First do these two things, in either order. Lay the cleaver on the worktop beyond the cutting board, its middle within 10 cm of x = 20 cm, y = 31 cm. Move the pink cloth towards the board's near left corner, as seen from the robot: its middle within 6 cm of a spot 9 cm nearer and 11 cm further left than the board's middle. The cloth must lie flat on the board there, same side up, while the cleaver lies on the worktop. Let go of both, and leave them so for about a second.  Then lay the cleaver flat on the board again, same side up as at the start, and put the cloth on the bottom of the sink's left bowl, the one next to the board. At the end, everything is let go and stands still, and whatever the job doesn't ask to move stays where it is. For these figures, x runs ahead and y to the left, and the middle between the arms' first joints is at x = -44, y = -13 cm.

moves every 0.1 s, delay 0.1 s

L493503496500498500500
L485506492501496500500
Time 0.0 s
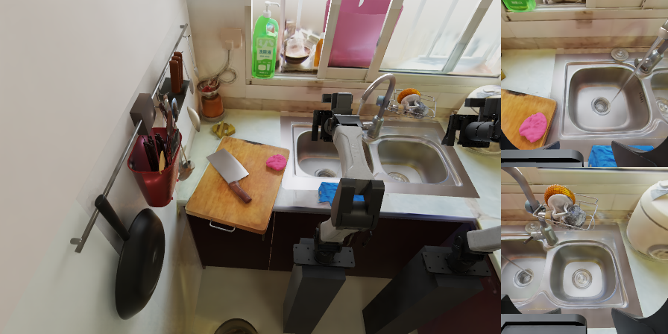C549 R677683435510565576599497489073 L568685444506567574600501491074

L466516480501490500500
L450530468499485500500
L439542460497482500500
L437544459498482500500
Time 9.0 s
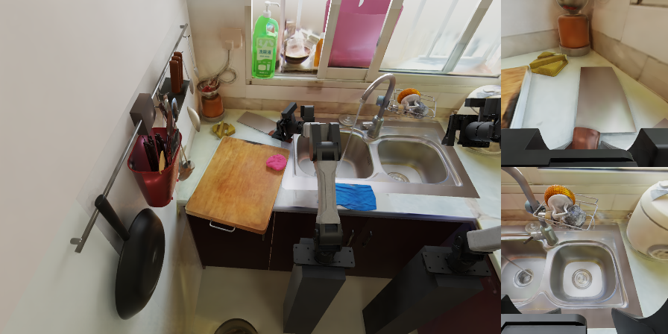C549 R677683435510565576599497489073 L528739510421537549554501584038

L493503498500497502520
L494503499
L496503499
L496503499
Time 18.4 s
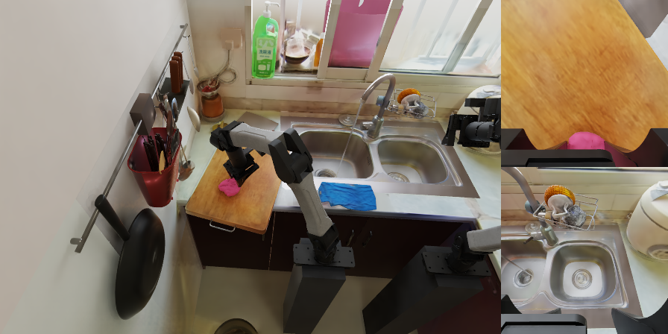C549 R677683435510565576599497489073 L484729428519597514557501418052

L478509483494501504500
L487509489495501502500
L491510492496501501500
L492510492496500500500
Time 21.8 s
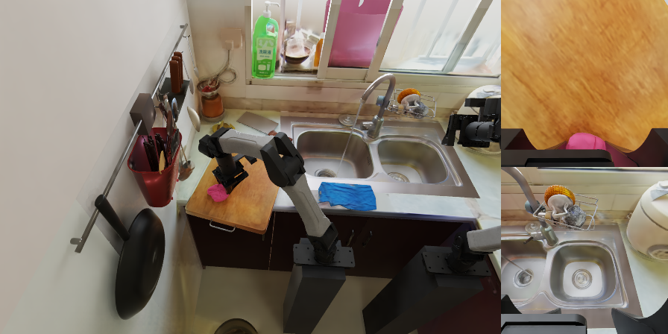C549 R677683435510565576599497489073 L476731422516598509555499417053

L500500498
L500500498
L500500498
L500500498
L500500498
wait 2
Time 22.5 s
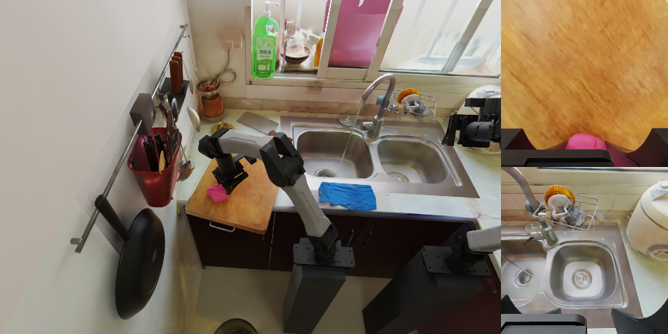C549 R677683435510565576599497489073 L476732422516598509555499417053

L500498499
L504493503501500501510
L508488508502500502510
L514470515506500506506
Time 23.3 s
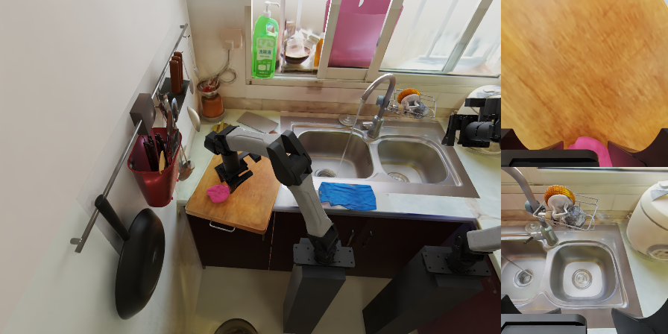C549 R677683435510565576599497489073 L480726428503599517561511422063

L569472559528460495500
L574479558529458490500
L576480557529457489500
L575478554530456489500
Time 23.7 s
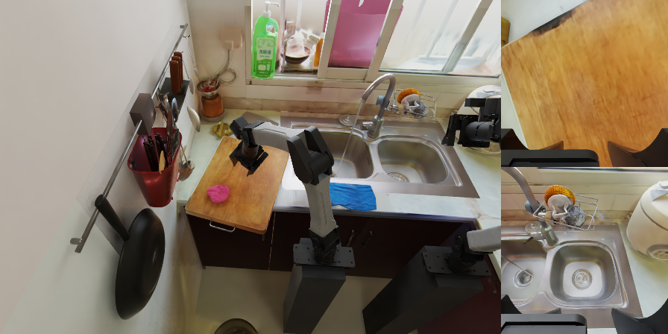C549 R677683435510565576599497489073 L497726447491591540584529454063

L572476552529456490500
L569476549529455490500
L566477549529454490500
L564477548529454491500
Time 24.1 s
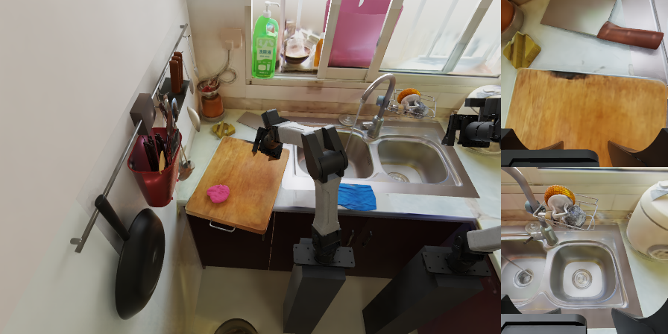C549 R677683435510565576599497489073 L517726464474580554595531499063

L561479548530454492500
L559485550529454492500
L557484554531454493500
L552477554532458494500
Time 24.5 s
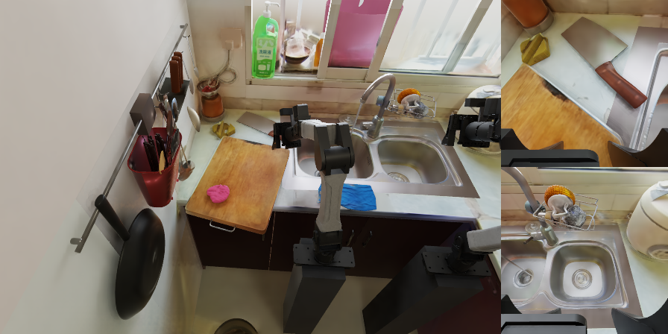C549 R677683435510565576599497489073 L535728478452569553586526544063

L548472550533461495500
L536471540529470495500
L528472532525477495500
L521473523520486495500
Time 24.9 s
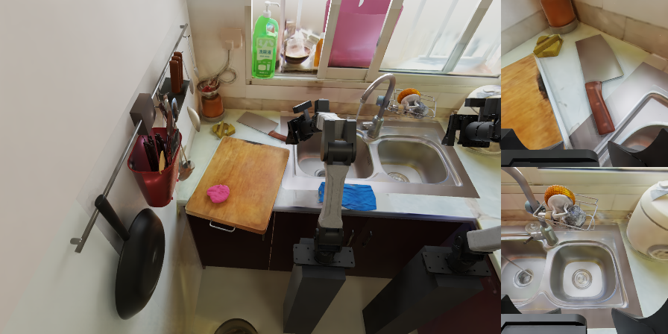C549 R677683435510565576599497489073 L545728489434559546566516573063

L519474521517491496500
L520476516513496496500
L521478514511500496500
L521479513509502495500
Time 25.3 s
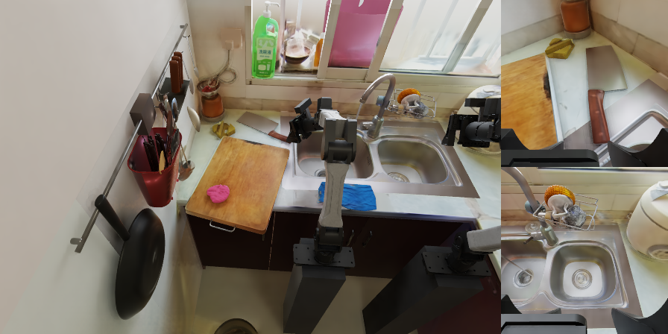C549 R677683435510565576599497489073 L545726491429555543558511581063

L521480512508503495500
L521480512508504495500
L521480512508504495500
L519481511507504496500
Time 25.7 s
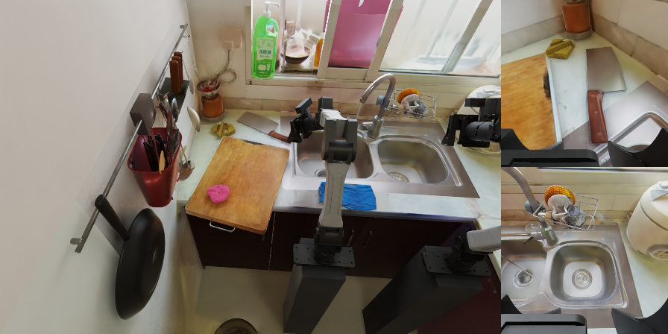C549 R677683435510565576599497489073 L546726491429555545558509581063

L513482509506503496500
L507485506504502497500
L503488503503501497500
L501489502503501498500
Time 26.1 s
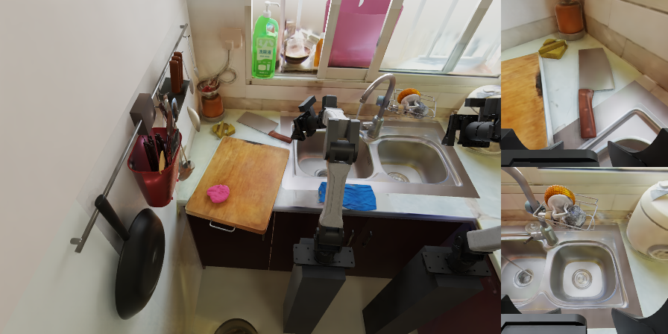C549 R677683435510565576599497489073 L550724494432555548560505580063

L500490501
L498493500
L498498499
L498503498
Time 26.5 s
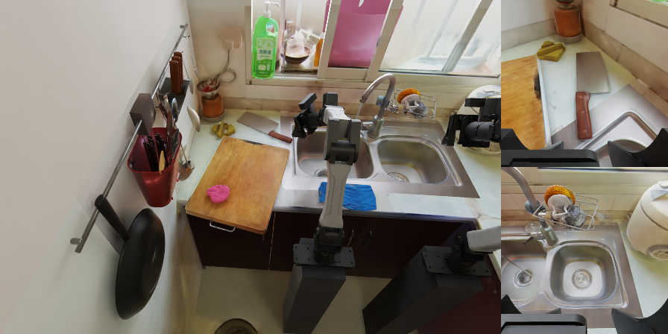C549 R677683435510565576599497489073 L551721494433555550560501580063

L498504498
L498504498
L499504498
L499504498
L499504498
L499504498
L500504498
L500504498
L491507504500499503500
L481509511503499505500
L462517523506497509500
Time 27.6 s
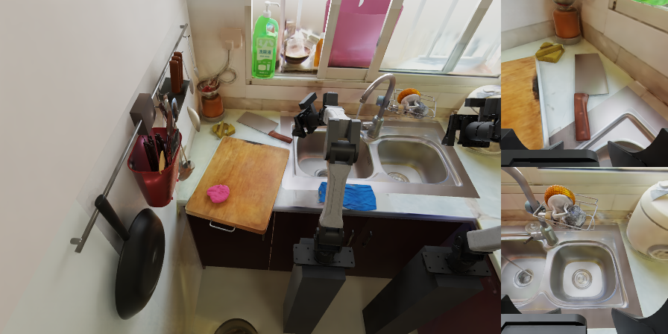C549 R677683435510565576599497489073 L550719498433551554561496579063

L443529527505495512500
L435543525501494515500
L437554520497494516500
L459558508490496512500
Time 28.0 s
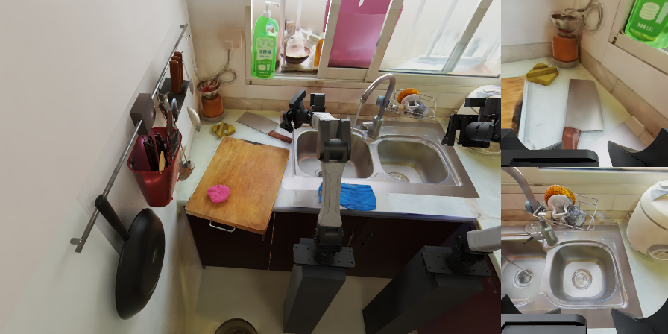C549 R677683435510565576599497489073 L533723510426534558558487581063

L478555499486498508500
L490539498489498504500
L495525501494498503500
L496515502497498502500
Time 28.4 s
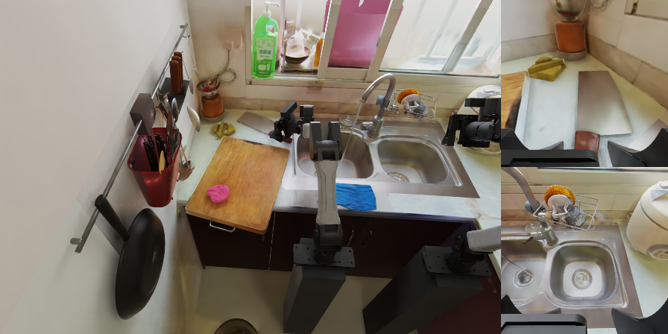C549 R677683435510565576599497489073 L527736509424537554558500581063

L497512502498498502500
L497512501498498502500
L497512501498498502500
L497512501498498502500
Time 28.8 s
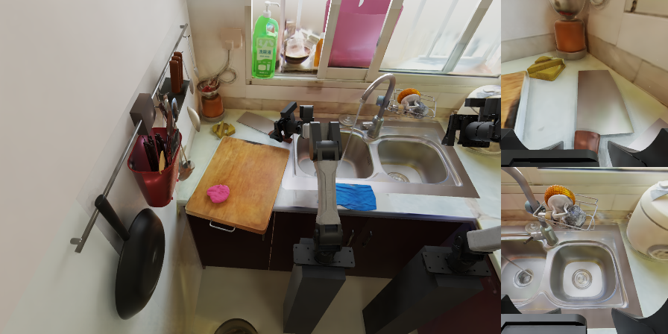C549 R677683435510565576599497489073 L527736509424537554558501581063

L496512501498498502500
L497511501
L498507500
L499502501
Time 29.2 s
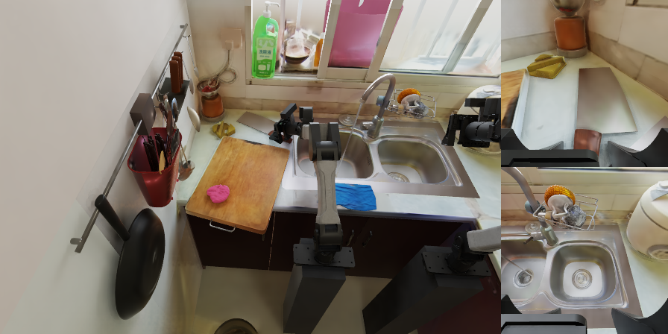C549 R677683435510565576599497489073 L527739509423536552557503582063

hold
L500502500
hold
hold
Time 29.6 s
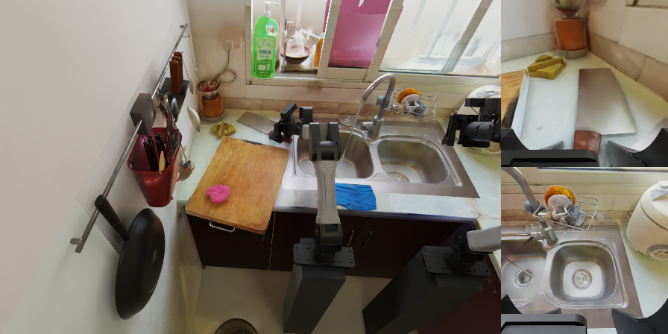C549 R677683435510565576599497489073 L527739510423536552557503582063

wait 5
L500501500500500499488
L500500500500500499488
L500500499500500500460
L501499499500500500460
L501500500500500499462
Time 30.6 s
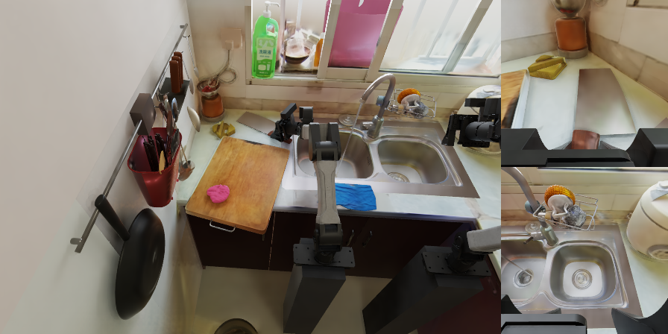C549 R677683435510565576599497489073 L527739510422536552556503583038

L501500500500500499463
L501499500500500499463
L501499500500500499463
L500488501502500499490
L500476501505501499490
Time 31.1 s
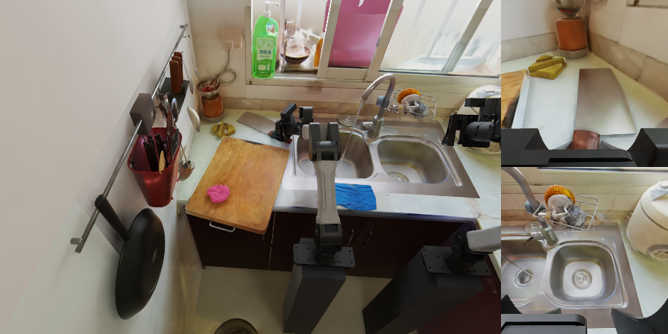C549 R677683435510565576599497489073 L527739509422536552556503583038

L501454503509501500490
L502431504513501500490
L501408504518501500490
L499387505523500500490
L491384485524503503490
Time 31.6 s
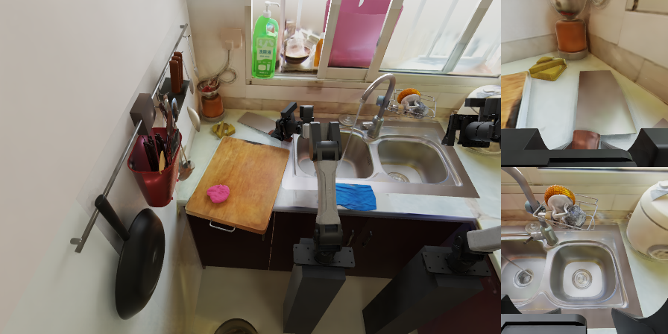C549 R677683435510565576599497489073 L527732509423535554557500582038

L484393463521507505490
L474418438514509507490
L467443427508510509490
L467461422504512510490
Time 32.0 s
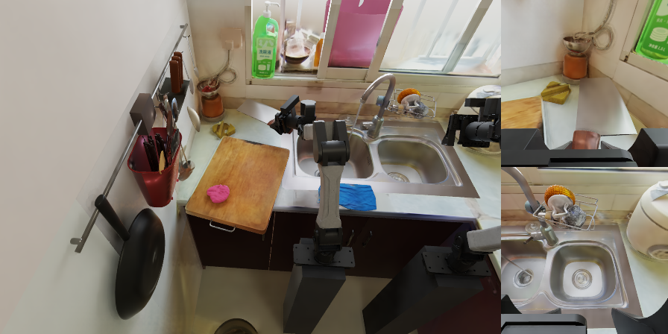C549 R677683435510565576599497489073 L521713494427523564564490576038

L473469424502514510490
L479467428503517510490
L482461432506519511490
L483458434508519512490
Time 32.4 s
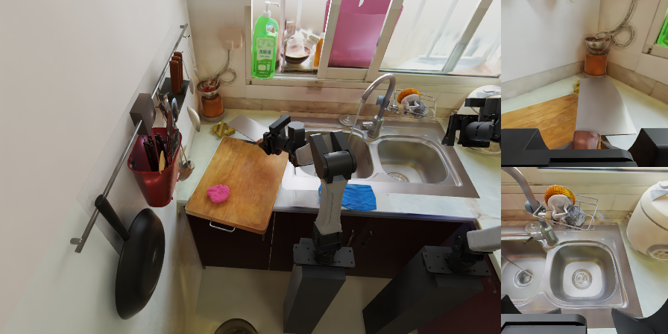C549 R677683435510565576599497489073 L510715465432523570572499570038

L483460434509520512490
L488474445506519510490
L494488455503519507490
L505504480499517503490
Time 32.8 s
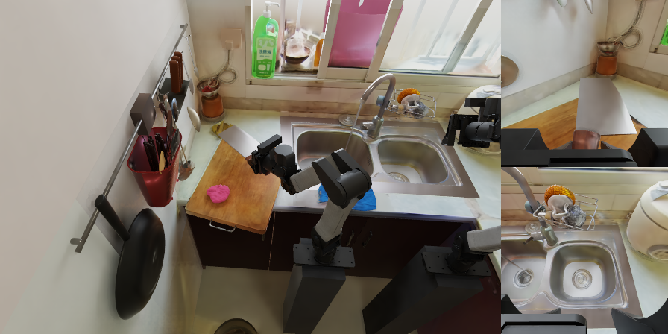C549 R677683435510565576599497489073 L500714441438521575577502563038

L512515497498515499490
L513516506498511498490
L512522505497508496490
L508518501497505497490
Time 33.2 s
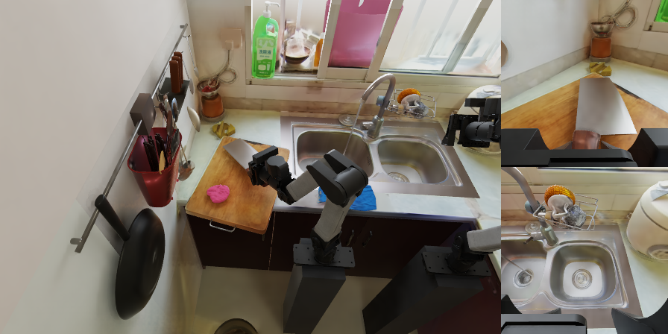C549 R677683435510565576599497489073 L502726439447532579583502555038

L506514501498504498490
L507515500498504497490
L507514500498503497490
L507505500500503498490
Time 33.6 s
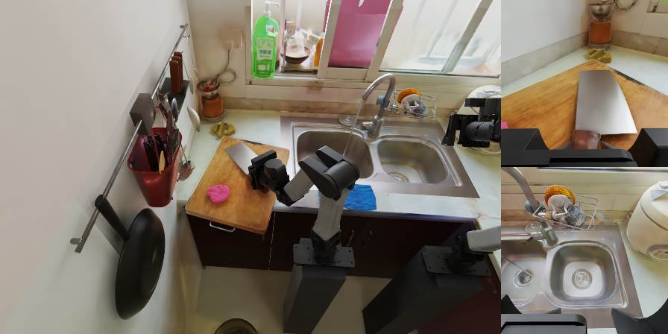C549 R677683435510565576599497489073 L503732439448537577584502555038

L506500501501503499490
L506500501501503499538
L506500501501503499538
L506500501501503499535
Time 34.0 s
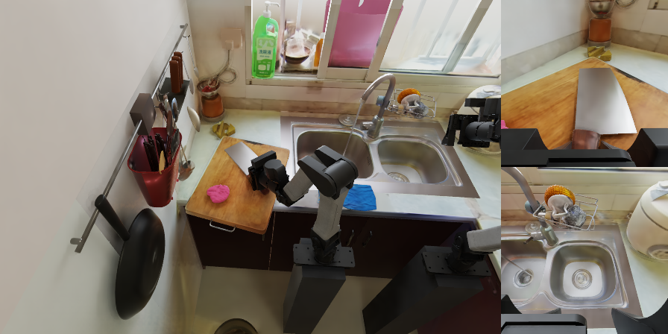C549 R677683435510565576599497489073 L502732439448537577583502555060

L506500501501503499514
L506500500501503499500
L504500499
L503500498
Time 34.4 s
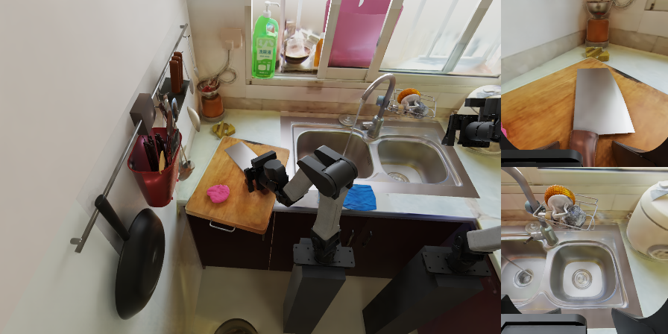C549 R677683435510565576599497489073 L504732439451536579585501553074

L502500498
L501500498
L501500498
hold
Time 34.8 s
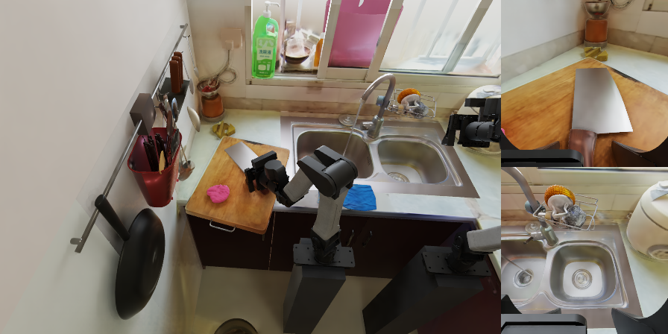C549 R677683435510565576599497489073 L504732439451536579585501553074

hold
hold
L499490500502500501500
L498481502504500503500
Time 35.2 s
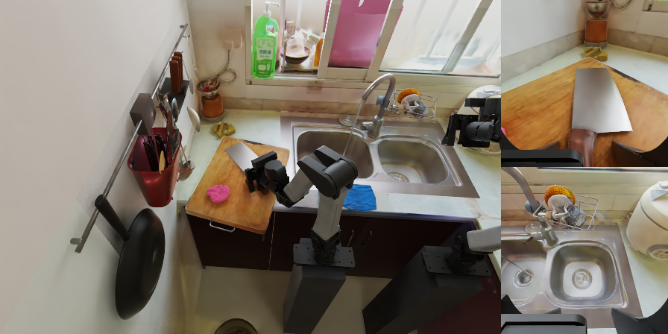C549 R677683435510565576599497489073 L504732439451536579585500553074

L496469504507500506500
L494459507509500508500
L490455504507503510500
L485453500504506511500
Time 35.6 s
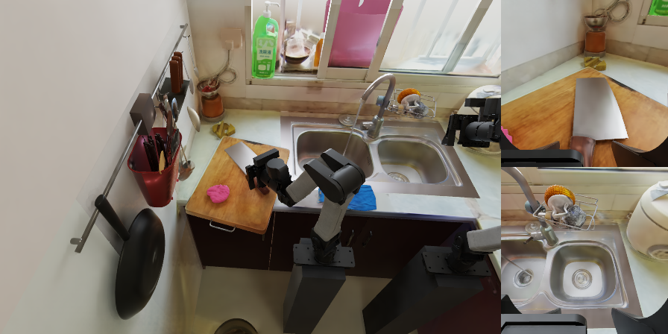C549 R677683435510565576599497489073 L504724439450529582585501552074

L479462498491514513500
L475465500481522516500
L471465503477529520500
L468463503476534523500
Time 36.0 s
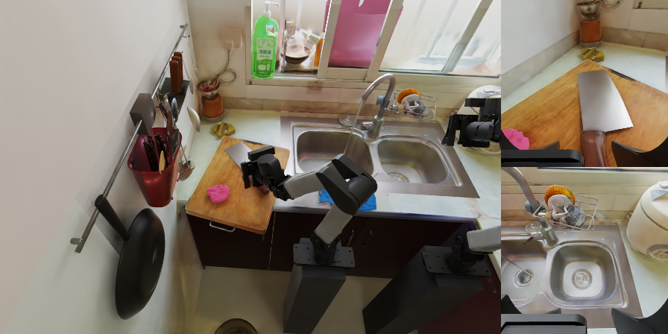C549 R677683435510565576599497489073 L500722434463548579592511537074

L466466502476536525500
L463471502475537525500
L462479500473537524500
L459481498472536524500
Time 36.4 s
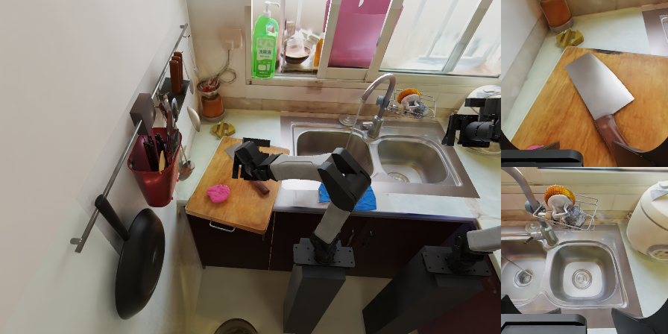C549 R677683435510565576599497489073 L495718429485571569597524497074

L455481498472536525500
L451482495472535525500
L449485492470534526500
L448488490469534525500
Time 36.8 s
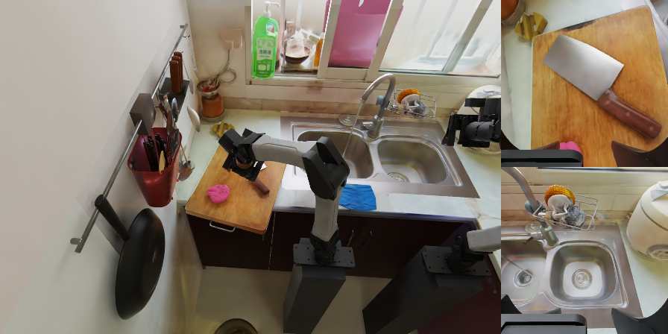C549 R677683435510565576599497489073 L487715426497588548585527455074

L450489489469532524500
L453490490470530522500
L461490492476524519500
L468491497482520516500
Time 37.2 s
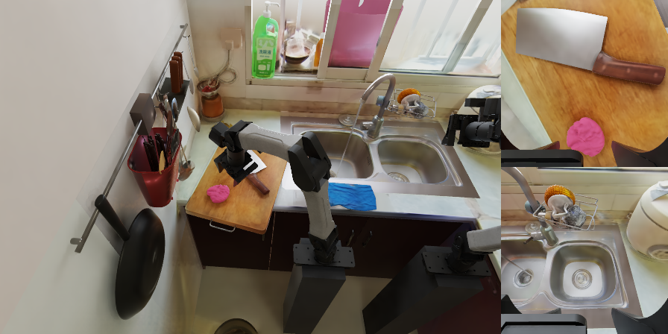C549 R677683435510565576599497489073 L478714421495597522565520426074

L476491500487514512500
L481492502491510509500
L485494504494506507500
L487494505497505506500
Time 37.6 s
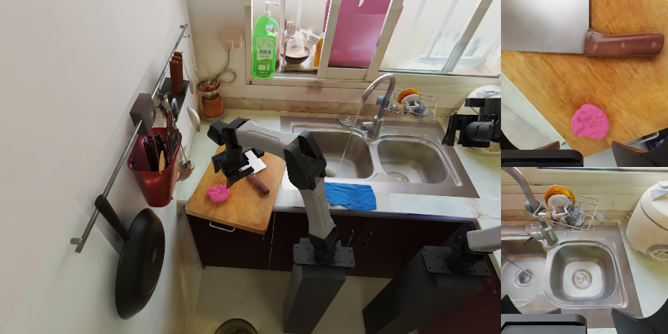C549 R677683435510565576599497489073 L474713420490599513556517419074

L489495506498503505500
L490495506498503504500
L490495506498502504500
L492496505499502504500
